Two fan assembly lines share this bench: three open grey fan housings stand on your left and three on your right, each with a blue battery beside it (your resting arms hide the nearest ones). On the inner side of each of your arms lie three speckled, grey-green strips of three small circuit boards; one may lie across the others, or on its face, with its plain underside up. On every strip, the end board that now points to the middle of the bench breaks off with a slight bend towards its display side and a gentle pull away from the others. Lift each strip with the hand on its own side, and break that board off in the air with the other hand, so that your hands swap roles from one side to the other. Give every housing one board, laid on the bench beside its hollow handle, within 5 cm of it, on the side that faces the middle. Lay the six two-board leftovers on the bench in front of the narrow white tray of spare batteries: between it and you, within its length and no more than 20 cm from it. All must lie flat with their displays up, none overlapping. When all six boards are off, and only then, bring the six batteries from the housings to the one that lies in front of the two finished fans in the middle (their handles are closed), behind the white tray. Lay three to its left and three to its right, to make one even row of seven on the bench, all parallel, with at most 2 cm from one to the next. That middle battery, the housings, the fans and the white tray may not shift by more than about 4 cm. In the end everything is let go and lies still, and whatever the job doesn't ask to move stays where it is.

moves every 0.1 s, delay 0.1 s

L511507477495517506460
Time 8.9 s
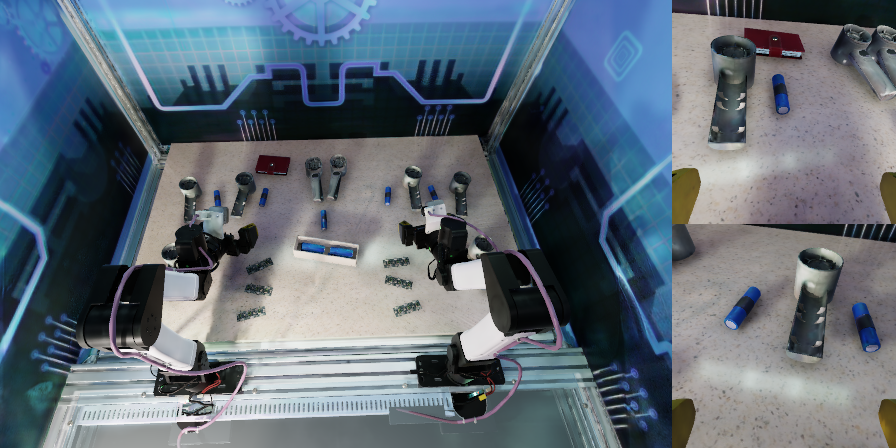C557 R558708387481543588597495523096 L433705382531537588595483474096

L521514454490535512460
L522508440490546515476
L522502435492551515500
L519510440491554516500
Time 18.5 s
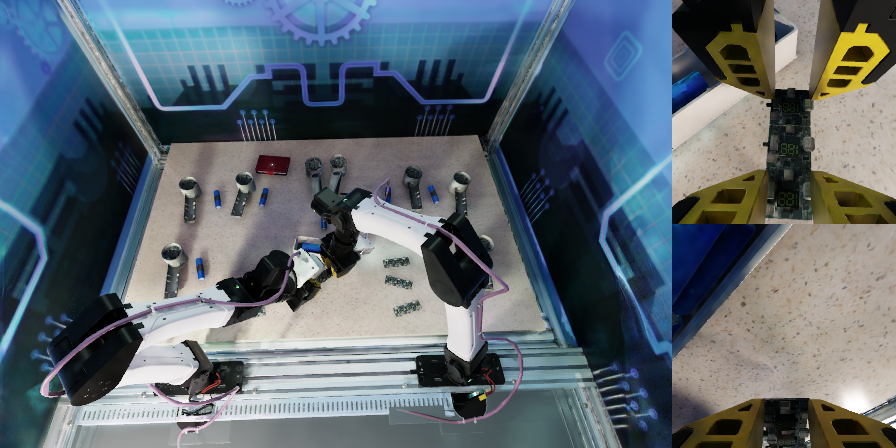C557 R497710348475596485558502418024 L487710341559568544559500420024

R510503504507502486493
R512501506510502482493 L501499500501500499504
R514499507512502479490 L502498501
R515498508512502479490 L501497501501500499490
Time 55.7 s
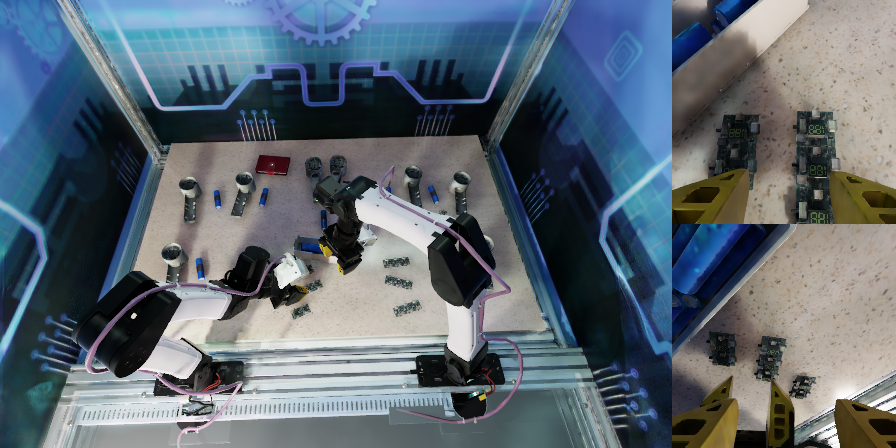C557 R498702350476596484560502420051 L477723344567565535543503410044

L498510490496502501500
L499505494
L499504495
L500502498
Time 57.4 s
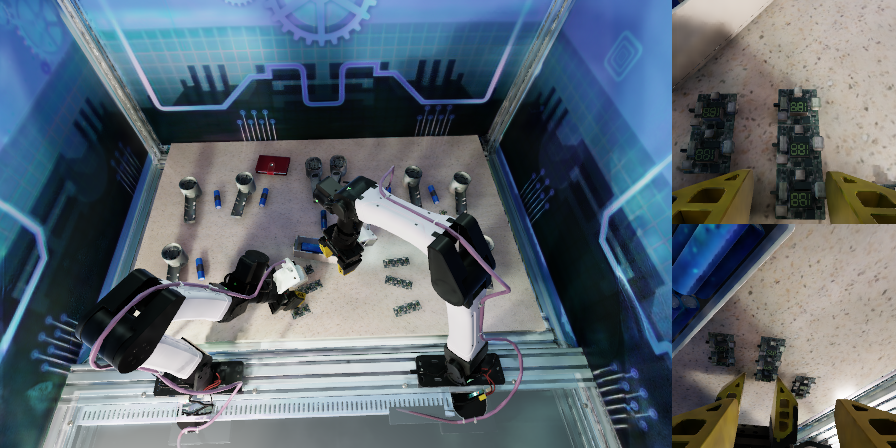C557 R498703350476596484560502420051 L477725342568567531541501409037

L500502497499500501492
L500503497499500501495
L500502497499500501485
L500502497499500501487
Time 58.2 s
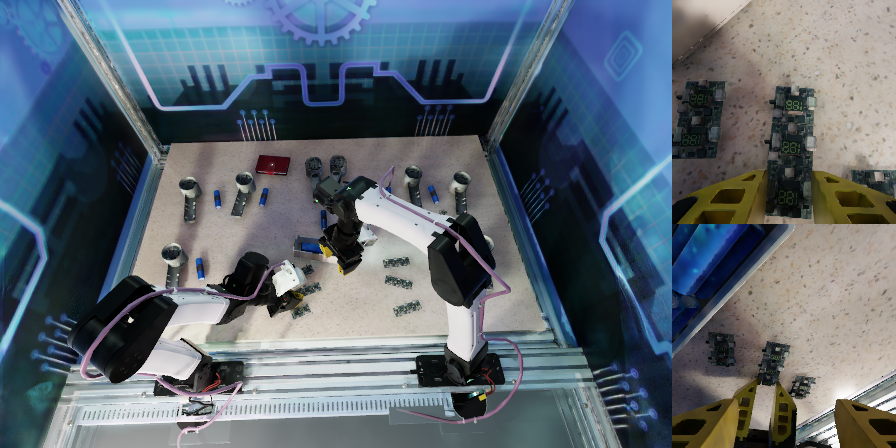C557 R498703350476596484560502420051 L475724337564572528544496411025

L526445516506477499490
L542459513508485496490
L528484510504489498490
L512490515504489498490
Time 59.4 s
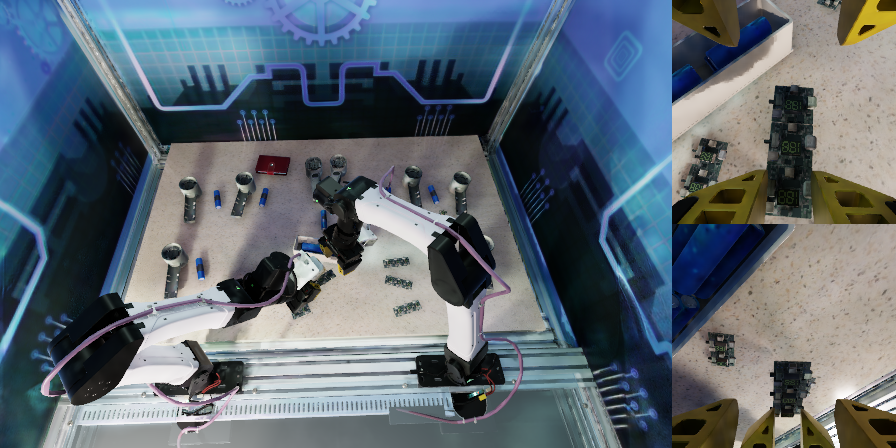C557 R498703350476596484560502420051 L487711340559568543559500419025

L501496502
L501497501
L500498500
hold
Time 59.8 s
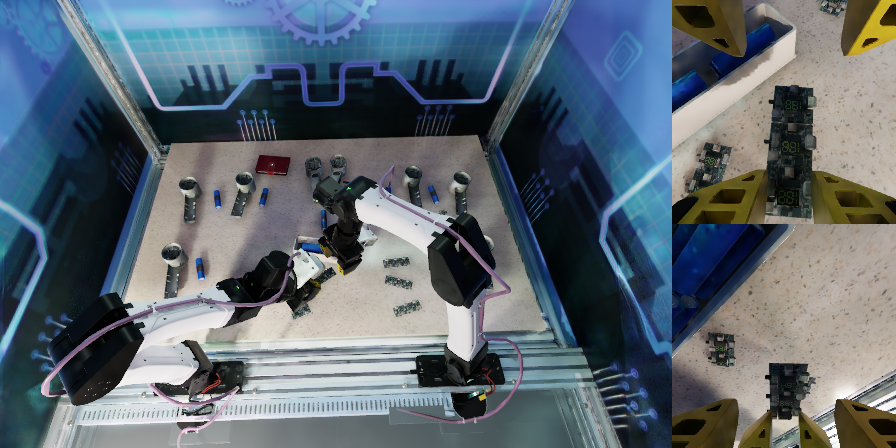C557 R498703350476596484560502420051 L487710341559568544559500419025

hold
hold
hold
hold
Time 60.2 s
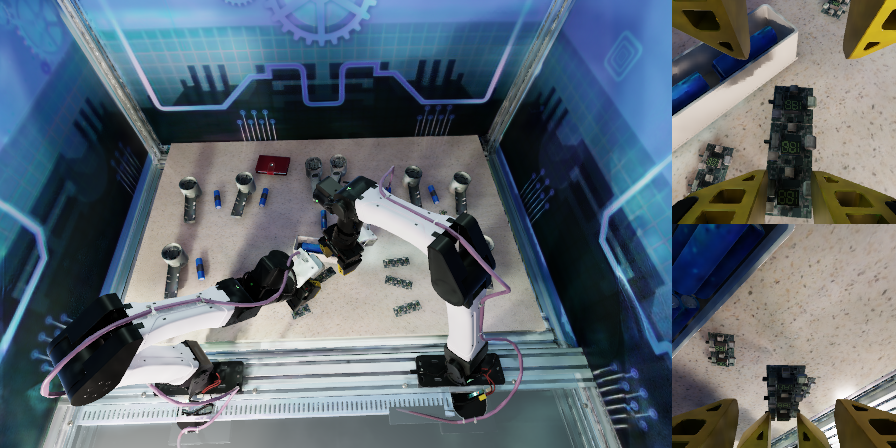C557 R498703350476596484560502420051 L487710341559567544559500420025

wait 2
R496504502501502501500
R491509504502504502500
R490516502502505502500
R488520499501505501500
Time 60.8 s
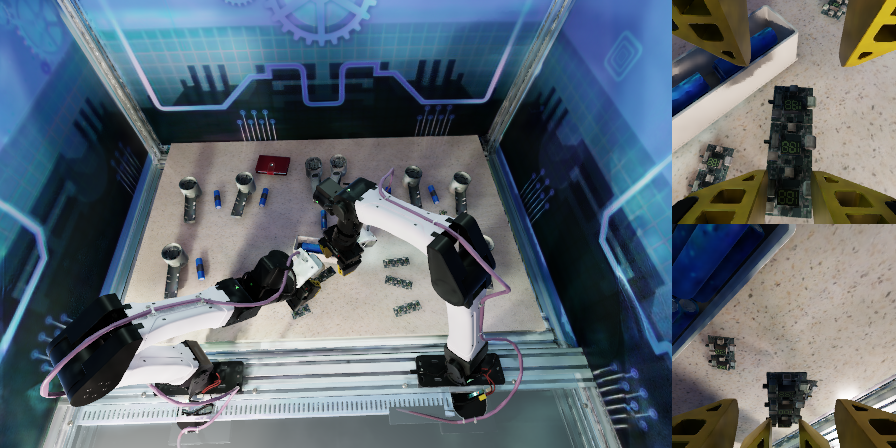C557 R498704350476596485559502419051 L487710341559567544559500420025

R491519496500504500490
R494515496500503499490
R496511498500502499495
R497507500
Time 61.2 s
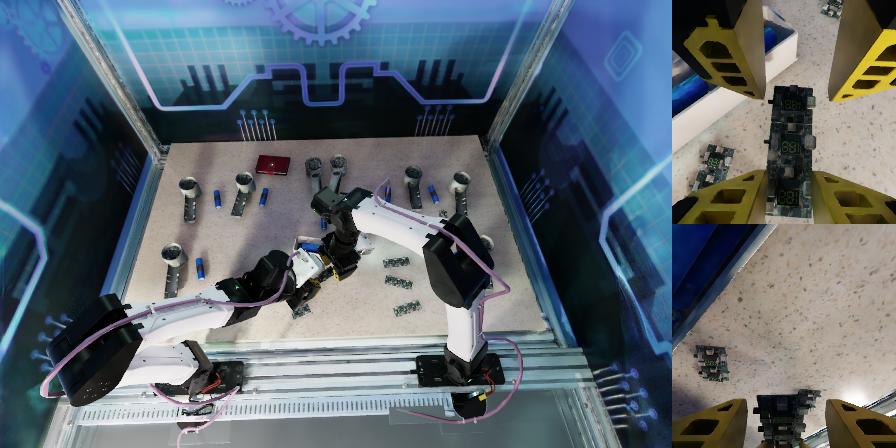C557 R497709347476596485557502418042 L487710341559567544559500419025

R497505501
R498504501
R498504501
R499504500
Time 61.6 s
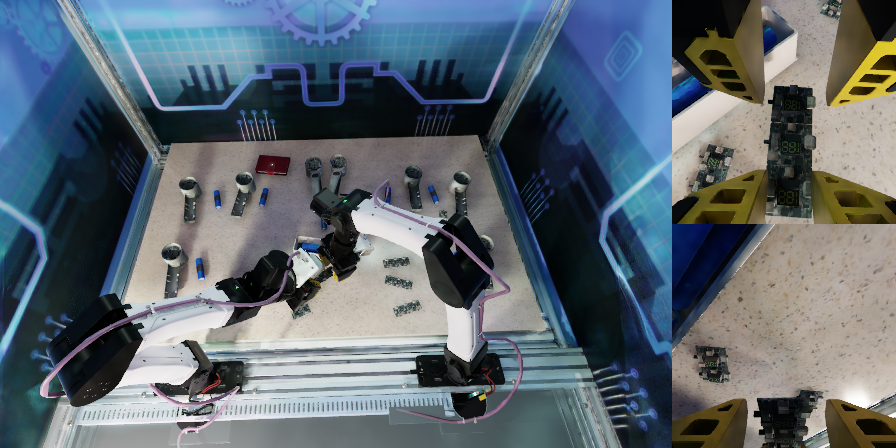C557 R496710348475596485557502418042 L487710341560567544559500419025

R499503500
hold
hold
hold
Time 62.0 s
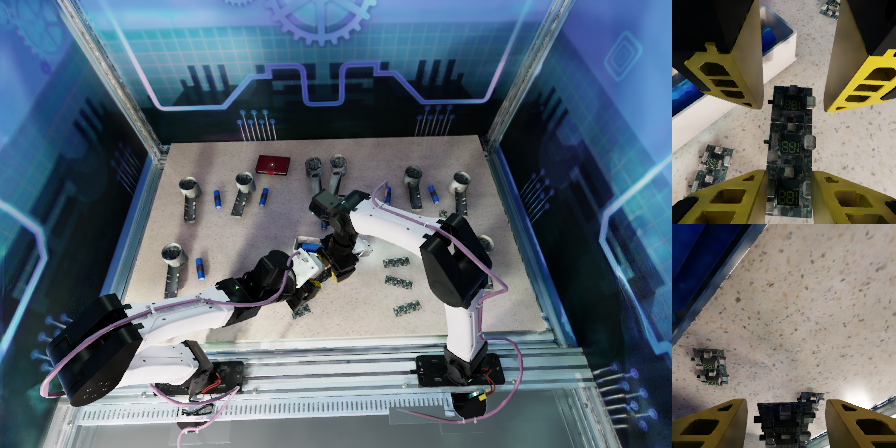C557 R496710347475596485556501417042 L487710341560567544559500419025

R500501501500500500490
R500501501500500500490
R500500501500500500489
R500500501500500500493
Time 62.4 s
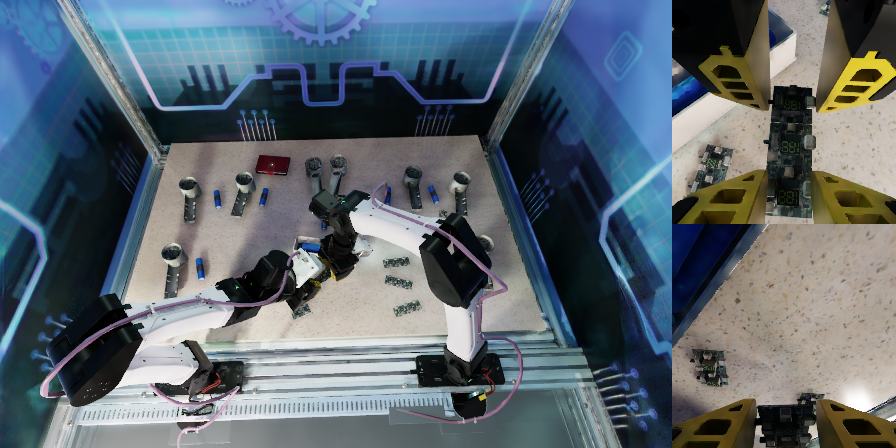C557 R496711347475596485556501417031 L487710341560567544559500419025

R500499501500500500487
R500499501500500500490
R500499501500500500492
R500499501500500500493
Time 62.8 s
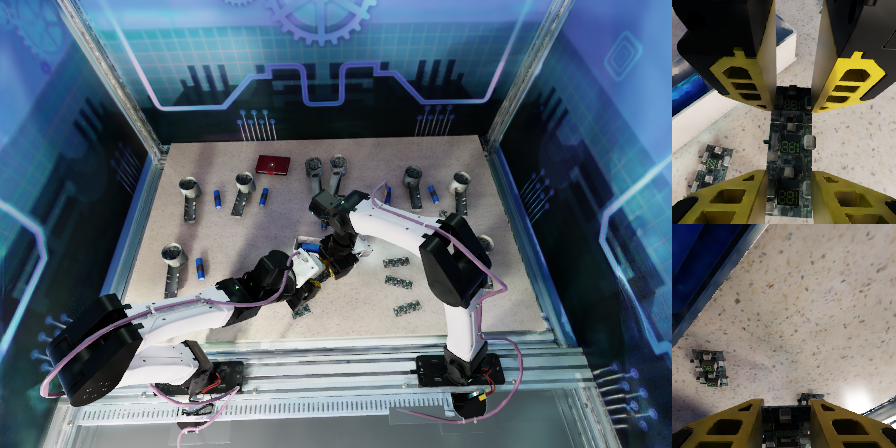C557 R496711347476596485556501417024 L487710341560567544559500419025

R506499503504501494493
R511500505508502487490
R513498507511502482490
R515497508513502479490
R516496509513501479490
R516495509514501480490
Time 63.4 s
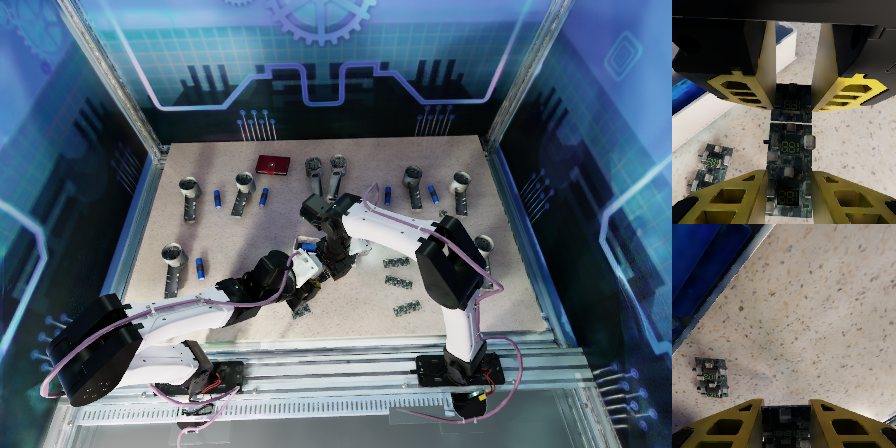C557 R496710348489599495557502418024 L487710341560567544559500419025

R515495509512500482490 L499501499
R514496510511500484490 L498501498
R516496510507500489490 L499499495501503500490
R518497510504500493490 L501497491501506499490
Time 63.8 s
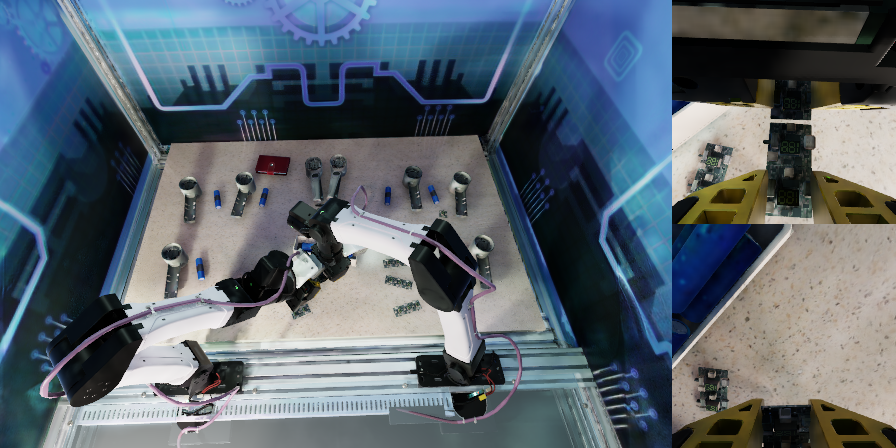C557 R496710348499600503559503419024 L486710341560567544559500419025

R529492520501504495490 L496503489503515498490
R537488526499506497490 L490510488504523497490
R549485538498510498490 L482523493504522498490
R554481546498511500490 L482525497505520497490
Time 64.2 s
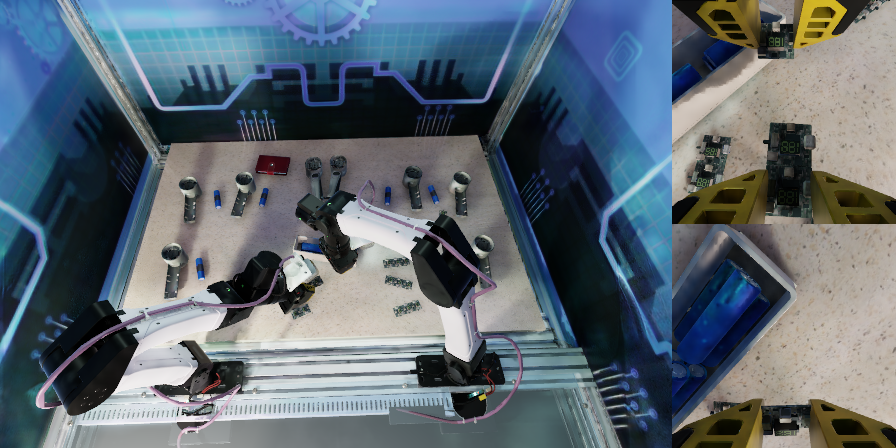C557 R505710357503600504551502414024 L481714339565567537549501413025

R555482551498512502490 L491524500504513497490
R554487550497512502490 L497525501502506498490
R553494545494512502490 L503520499501503499490
R552498541493512502490 L503516498500502500490
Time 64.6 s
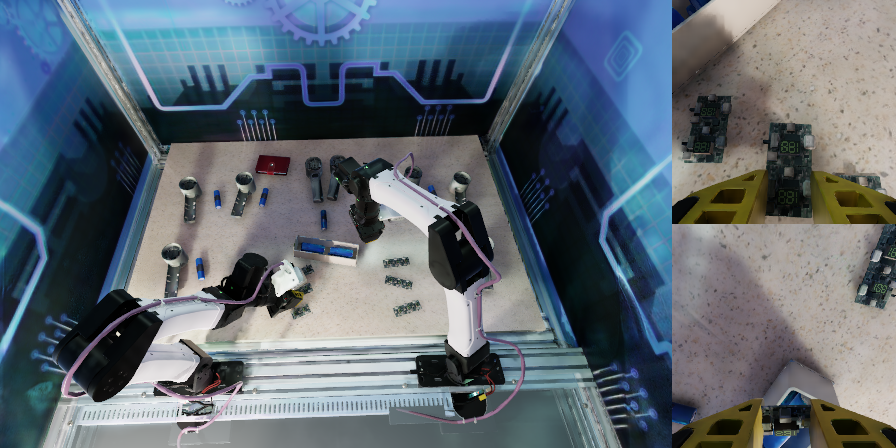C557 R524706378503600505533504406024 L476723338567567532543500410024

R551497539493512503490 L503510499
R551496539493513504490 L502507497499502500504
R547498541495513505490 L501506497499502500490
R545503542496514506490 L501506496499502501493
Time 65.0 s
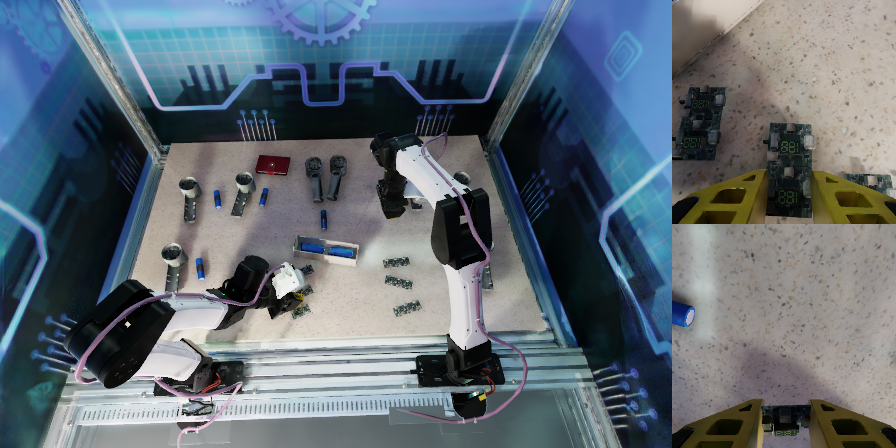C557 R541706397501600503515503401024 L477724338567567532543501410024

R532508529497510505490 L501505496499502501511
R519511517497507504490 L501506496498501501511
R506506501497503503490 L495502488493501504508
R498500497497500503490 L489498481488501508500
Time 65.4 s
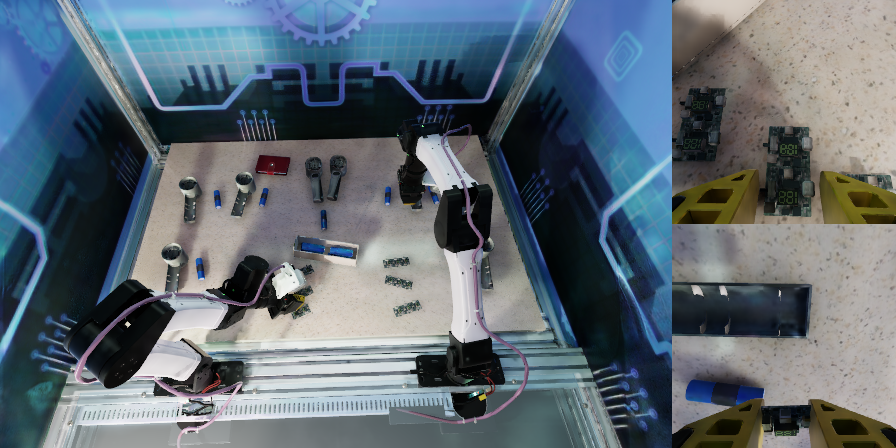C557 R552711407500600503503503400024 L476724338567567532543501410034

R496496496498499503490 L491477484490501507500
R496495496498499503490 L497457491494501504500
R497496496498499503490 L504451500499501500500
R497496496498499503490 L506457503501501498500
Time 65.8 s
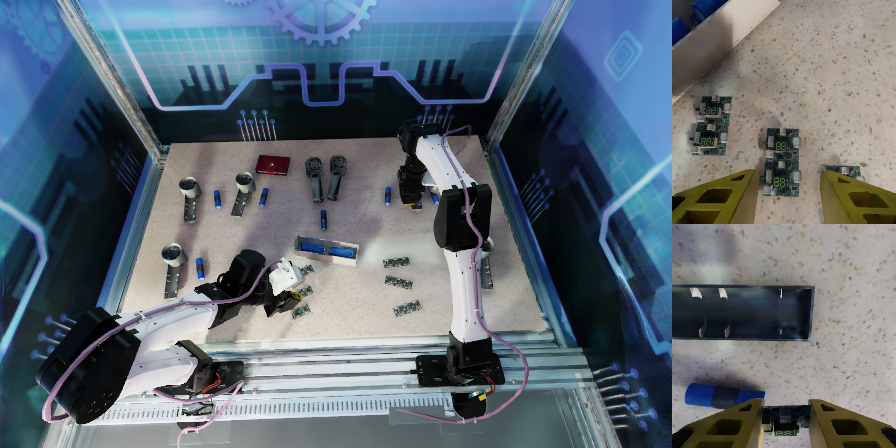C557 R552711407499600503503503400024 L476711338567567533543501410035

R497497496 L502480499
R498499497 L501493496497501502500
R499500498 L500498496497501502500
L501496497
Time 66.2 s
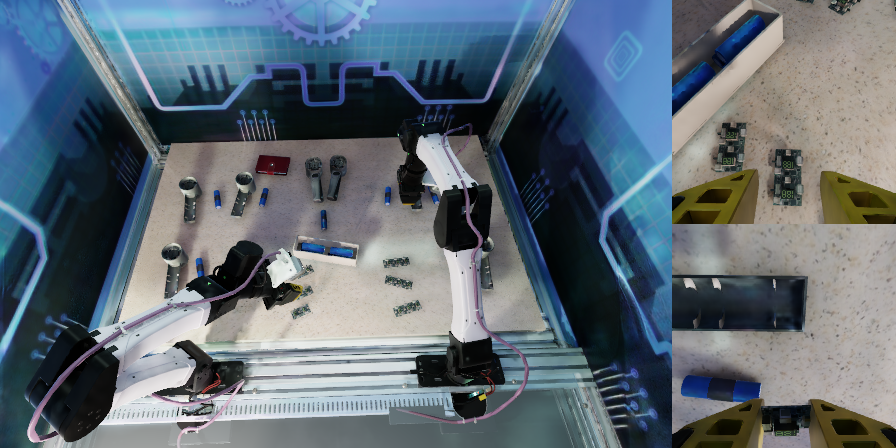C557 R551710406497600501504501400024 L476707338567567532543501410035

L502494499
L503493499
L502494500
L502496500
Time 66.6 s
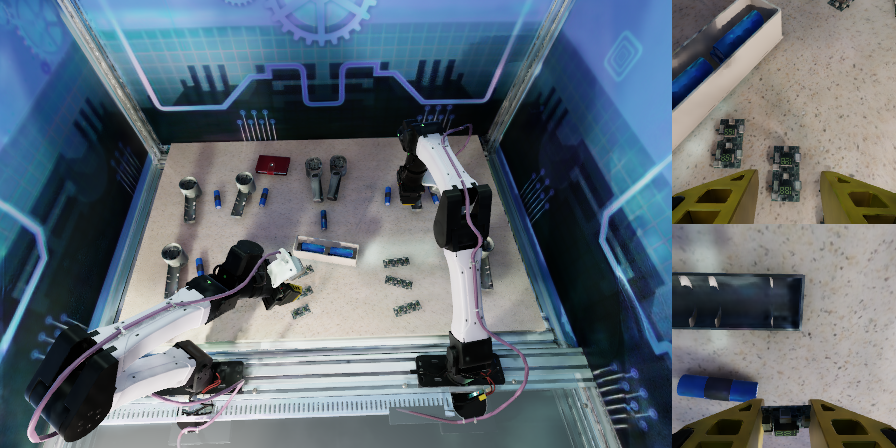C557 R551710405497600501504501400024 L476706338567567532543501410035

hold
hold
hold
hold
